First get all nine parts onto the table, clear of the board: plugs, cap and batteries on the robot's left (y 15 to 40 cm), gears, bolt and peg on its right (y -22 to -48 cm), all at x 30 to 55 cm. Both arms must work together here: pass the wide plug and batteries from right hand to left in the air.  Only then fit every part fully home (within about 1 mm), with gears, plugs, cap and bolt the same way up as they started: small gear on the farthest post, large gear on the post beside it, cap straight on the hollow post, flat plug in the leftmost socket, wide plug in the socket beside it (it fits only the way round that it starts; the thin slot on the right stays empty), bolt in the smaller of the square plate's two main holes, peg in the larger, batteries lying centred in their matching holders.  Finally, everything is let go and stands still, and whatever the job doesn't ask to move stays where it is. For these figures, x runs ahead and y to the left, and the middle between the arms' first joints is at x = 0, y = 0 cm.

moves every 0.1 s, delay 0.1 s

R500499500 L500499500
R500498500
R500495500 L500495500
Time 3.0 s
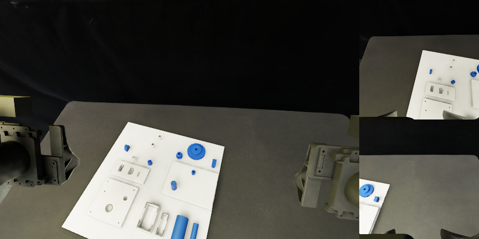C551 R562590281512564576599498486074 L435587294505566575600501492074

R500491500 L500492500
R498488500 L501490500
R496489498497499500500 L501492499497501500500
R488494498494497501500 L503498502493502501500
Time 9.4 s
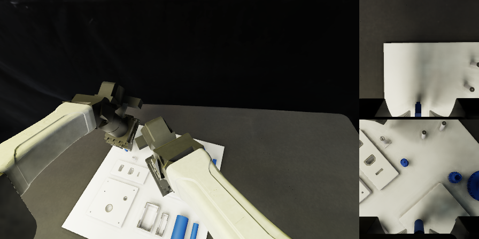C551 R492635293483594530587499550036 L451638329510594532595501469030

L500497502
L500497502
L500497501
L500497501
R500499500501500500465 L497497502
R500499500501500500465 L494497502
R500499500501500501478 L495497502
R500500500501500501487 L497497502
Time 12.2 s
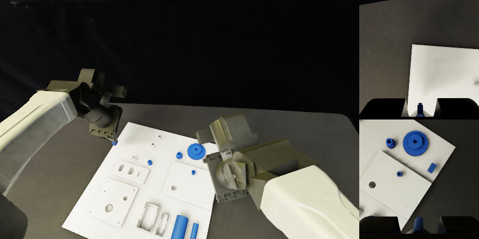C551 R527622283493594534598501520014 L440629331506594533598500480007

R544500490501514499490 L475494502500488500493
R544499490500514499490 L475497503501488501493
R544499490500513499490 L476500503501488501493
R545503490500513499490 L478507503501489501493
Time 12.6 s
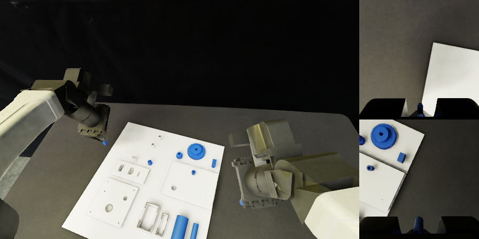C551 R541622279498594535600501506014 L432629332503594533600500491007

R544507488500512499490 L481513504501490501493
R536508490500509500490 L485516503500492501493
R526513493500507500490 L491518502500494501493
R518516498500504500490 L495519502500496501493
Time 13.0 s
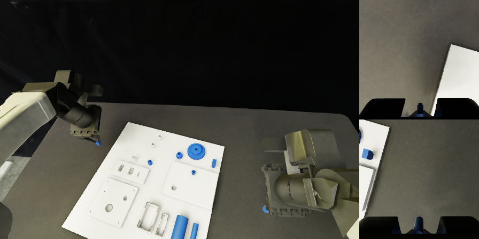C551 R553624276502594535600500494014 L427631333501594534600500498007

R514518499500503500490 L498520501500497501493
R510514500 L498517501499497501493
R507514502 L498514502500497501493
R504514502 L498513502
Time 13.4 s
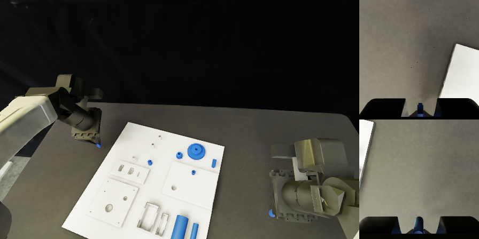C551 R557629275504594535600499490014 L426634333501594535600499499007

R503515502 L498515501
R503515501 L498515499499498501493
R503515501 L497514499499498501493
R502513500 L497513499498498501493
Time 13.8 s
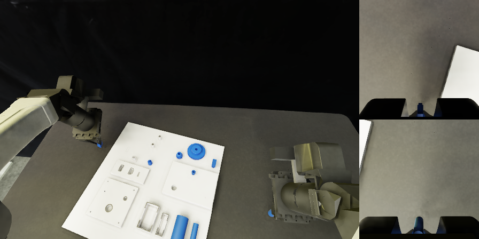C551 R557631275504593537600499490014 L426635333501594535600499499007

R502514499 L498512499498498501493
R501516499 L498513499499498501493
R501515499497501501490 L498513499499498501493
R501513498497501501490 L498513499498498501493
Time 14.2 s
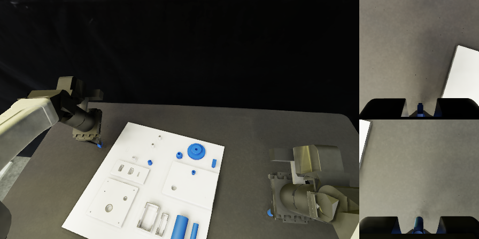C551 R557633276504593537600499490014 L426636333501593536600499499007

R501511498497501501490 L498511499498498501493
R501510498497501501490 L498510499498498501493
R501509498497501501490 L498510499498498501493
R501509498496501501490 L498510499498498501493
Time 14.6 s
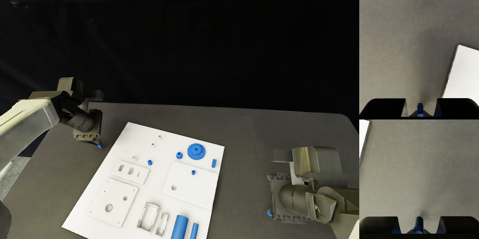C551 R557633276504592538600499490014 L426636333501594535600499499007

R501508497497501501490 L498510499
R501506498 L499510499
L499509499
L500506500
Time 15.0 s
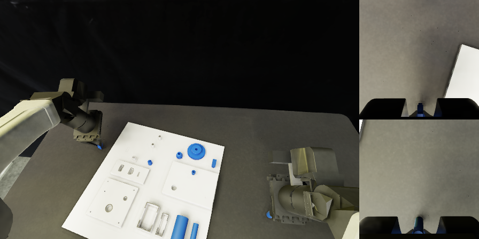C551 R558636275504593535599500490014 L426638333499594534600500501007

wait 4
L500500500
R500502500 L500501500
R500503500 L500502500
R500503500 L500503499
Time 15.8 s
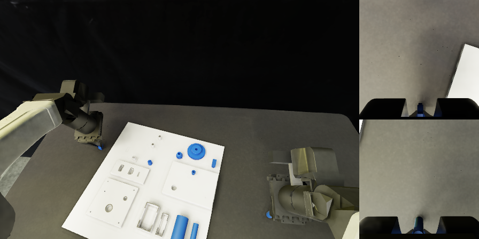C551 R558636275504593535599500490014 L426639333499594534600500501007

R500502500 L500503499
L501503498
L500503497
L501503497
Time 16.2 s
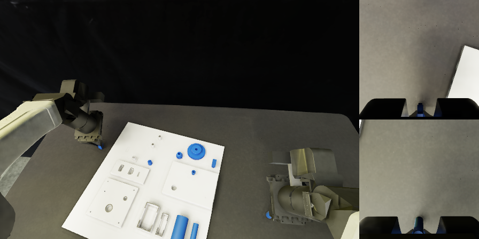C551 R558636275504593535599500490014 L426639334499594535600500501007

R500500499499500500517 L501503497499500500516
R500500499499500500517 L500503497499500500516
R500500499499500500517 L500502498500500500516
hold
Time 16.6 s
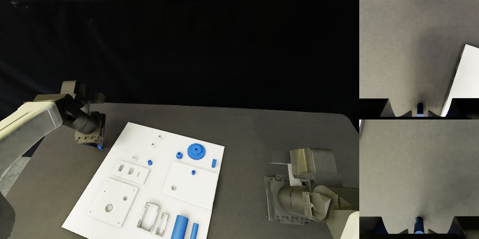C551 R558637275504594535599500490032 L426640333499594534600500501024

L500498501
L500496502
L500496502
L500496501
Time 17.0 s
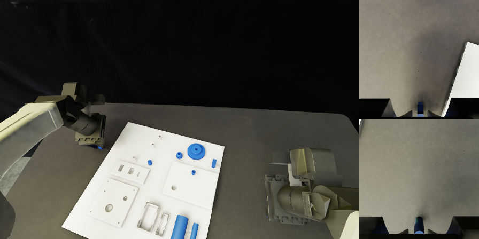C551 R558637275504594535599500490031 L426641333499594534600500501024

L500496501
R500497501 L500495500
R500494502 L500494500
R500484502 L500491500
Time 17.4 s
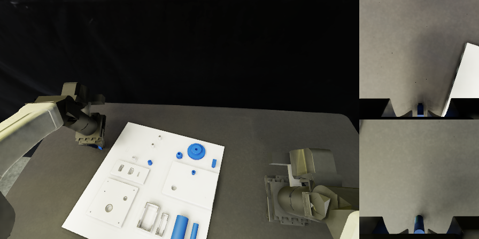C551 R558637274504594534599500490031 L426641333499594534600500501024

R500474503 L500488500
R499464504 L500481500
R497458503503499500500 L500475500
R488463506503497499500 L501469500
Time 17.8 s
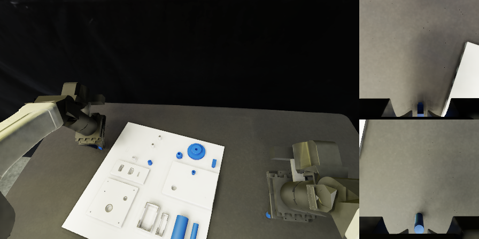C551 R558630276504594533599500490031 L426640332499594533600500501024

R480471508502495499500 L503465500
R469481513501492499500 L504467497501501500500
R463489517501491500500 L505467496
R466497517500492500500 L506469495
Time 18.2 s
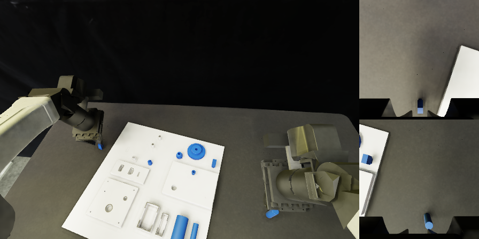C551 R549622280500593536600500498031 L426635333499594533600500501024

R466500518499492499500 L508471493502502500509
R465499520500492499500 L511474490504503500509
R462496523501491499500 L515476488505504500506
R462496524502491499500 L518481486505505500500
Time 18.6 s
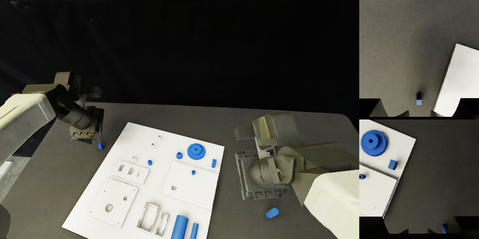C551 R537623286496594534600501509031 L427630329500594533600500500034

R462496523501491499500 L519485490506505500500
R463497523501491499500 L519487491507506500500
R475498515501494499500 L514488496506504500500
R475498514500493499500 L515487495507504500500
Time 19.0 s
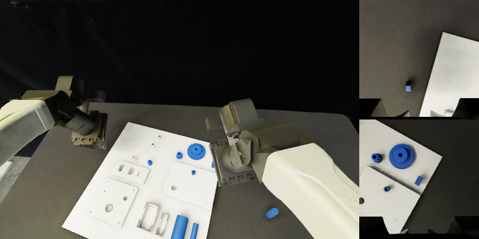C551 R525623294492593535598501520031 L432630324501594535600500496033

R472498515500492499500 L517487494509505500500
R466497521501491499500 L520489488508506500500
R462503521501489499500 L522488488509506499500
R462507517500489498500 L522487492510506499500
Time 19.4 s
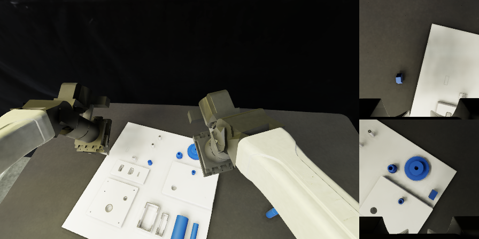C551 R515623300489593534596501527031 L437630319503593538600501491033

R475507511499492498500 L516488497509504499500
R485515507499494498500 L514488499508504499500
R492519503500495498500 L512489500507503499500
R494521504501496499500 L512490497506503499500
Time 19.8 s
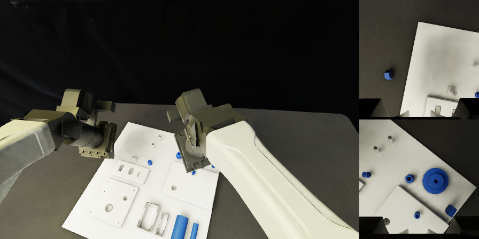C551 R508627303488594532594501533031 L441629317505590542599501488033

R495518505501497499500 L510490498505503500500
R496519505 L508489500505502500500
R496518504 L506489502504502500500
R496517503502498500500 L505490501504501500500
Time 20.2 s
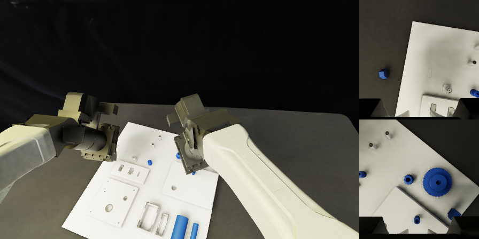C551 R508631304488594532594500533031 L443629316506590544599501486033

R497516502502498500500 L504490500503501500500
R496514503502498500500 L505491500503501500500
R496511504502497500500 L505490500503501499500
R496511504502497500500 L505491499503501499500
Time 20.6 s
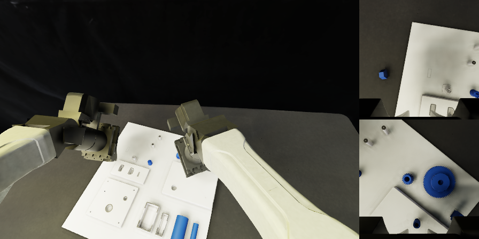C551 R508635303488594532594500533031 L443629316506590544599501486033

R496513503 L505491499503501499500
R497513501 L505490499503501499500
R497511501 L505490500503501500500
R497508501 L505490500503501500500
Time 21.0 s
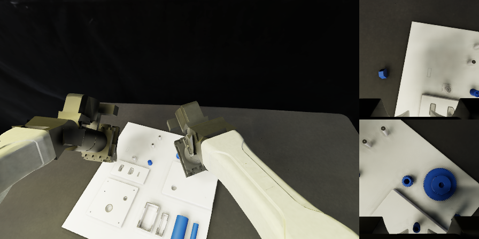C551 R508636304488594532594500534031 L443630315506589545599501486033

R497506501 L505490500503501499500
R497506501 L504490500
R497506500 L503492501
R497505500 L503495501
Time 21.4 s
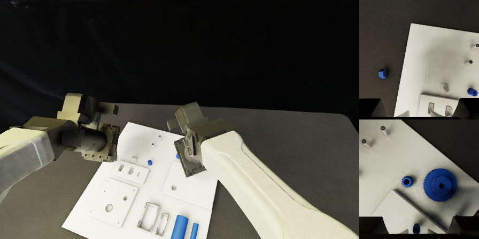C551 R508637304488594533594500535031 L443627315506588547599501485033

R497504500 L502499500
R498502500
hold
hold
